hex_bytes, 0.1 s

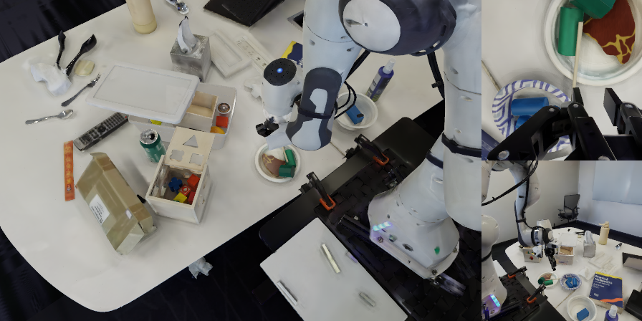R 129 871 539, 12 98 13, -96 15 -25, 28. Camera 978, 1 89 46, 100 -1 0

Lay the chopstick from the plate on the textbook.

7FD7E981A8047FF815AB5
